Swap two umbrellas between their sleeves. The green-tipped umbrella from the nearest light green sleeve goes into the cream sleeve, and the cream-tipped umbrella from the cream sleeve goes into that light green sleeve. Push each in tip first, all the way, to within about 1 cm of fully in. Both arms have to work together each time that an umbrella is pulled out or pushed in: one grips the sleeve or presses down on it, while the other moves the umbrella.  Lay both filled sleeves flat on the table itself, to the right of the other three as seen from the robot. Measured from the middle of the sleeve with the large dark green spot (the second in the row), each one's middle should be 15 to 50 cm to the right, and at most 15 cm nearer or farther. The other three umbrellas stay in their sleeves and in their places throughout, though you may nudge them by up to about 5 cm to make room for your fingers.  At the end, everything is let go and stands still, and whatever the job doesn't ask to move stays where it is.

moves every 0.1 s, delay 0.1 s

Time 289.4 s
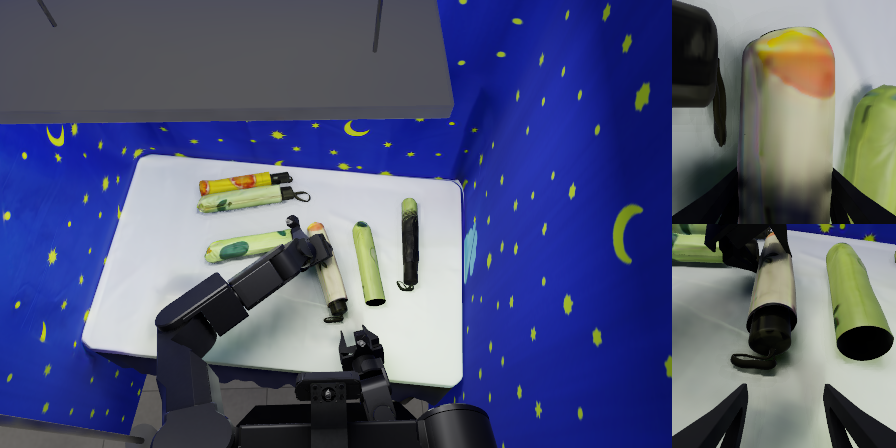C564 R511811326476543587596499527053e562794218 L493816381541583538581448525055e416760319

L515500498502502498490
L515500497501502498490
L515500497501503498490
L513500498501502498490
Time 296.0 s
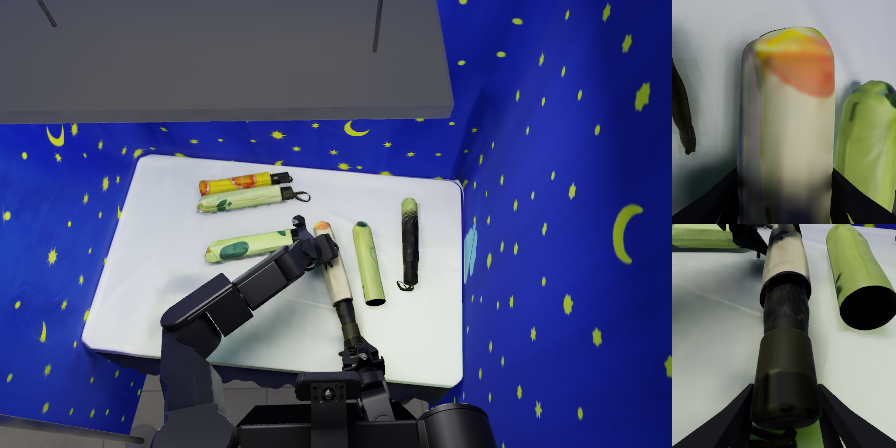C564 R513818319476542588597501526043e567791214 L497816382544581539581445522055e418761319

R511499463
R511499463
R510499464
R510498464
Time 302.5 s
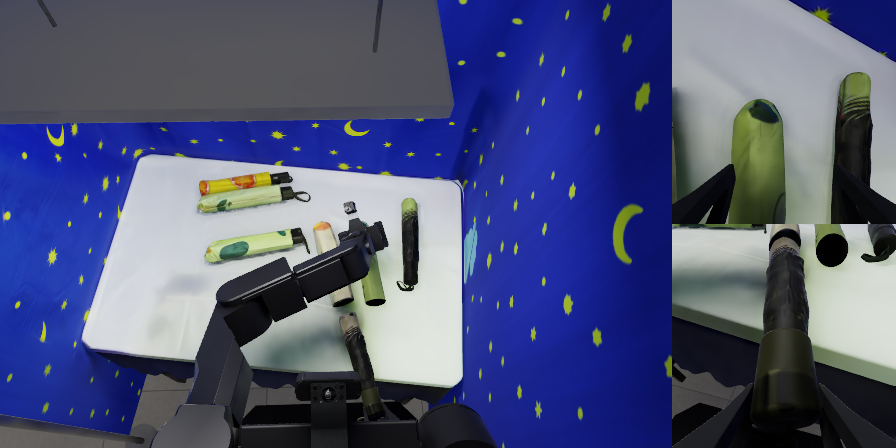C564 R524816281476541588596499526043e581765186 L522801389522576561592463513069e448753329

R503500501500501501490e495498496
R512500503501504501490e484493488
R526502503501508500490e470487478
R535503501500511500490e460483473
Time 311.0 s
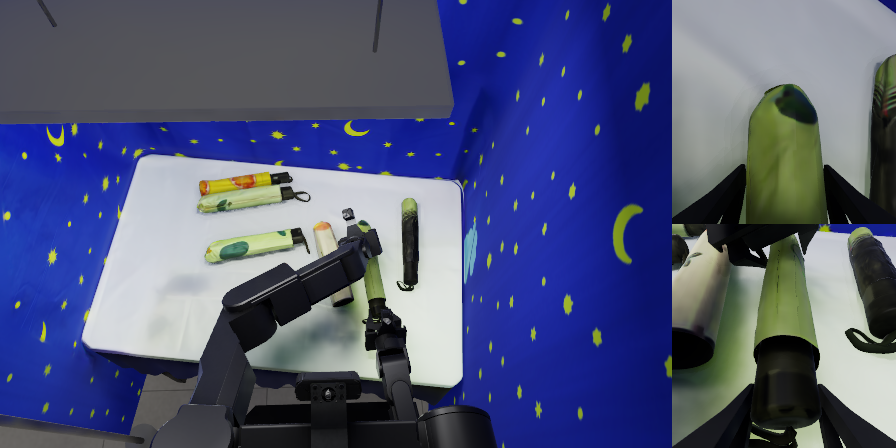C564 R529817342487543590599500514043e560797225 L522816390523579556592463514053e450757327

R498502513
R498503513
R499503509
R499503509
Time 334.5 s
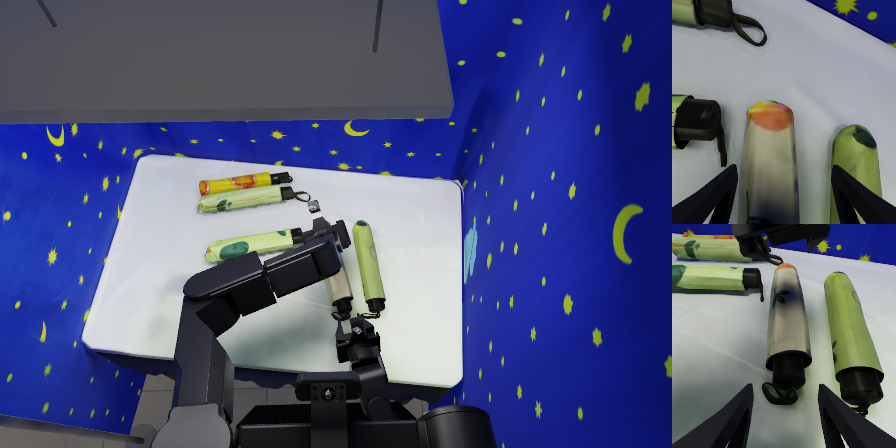C564 R509799331477542588597500525045e561797226 L495800388502579561595479525065e432748331

hold
hold
hold
hold
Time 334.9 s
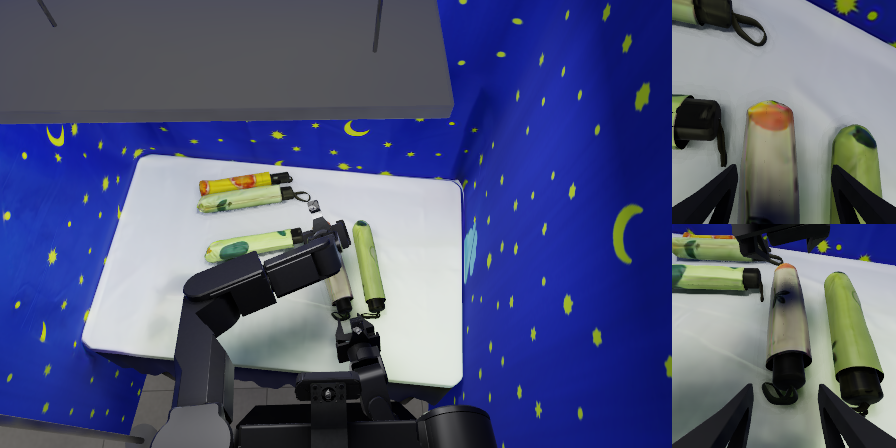C564 R509799331477542588597500525045e561797226 L495800388502579561595479525065e432748331

done
